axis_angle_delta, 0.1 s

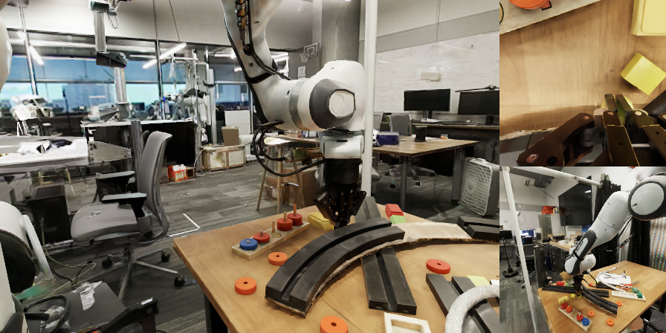R 602 50 30, 0 0 -100, 98 -19 0, 2. Camera 68 -301 305, 62 76 -21, 77 -64 -2

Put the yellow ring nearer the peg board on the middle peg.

position: 0.7 -0.1 -0.6; rotation: 0.24 0.00 0.97 0.7; gripper: 0.2
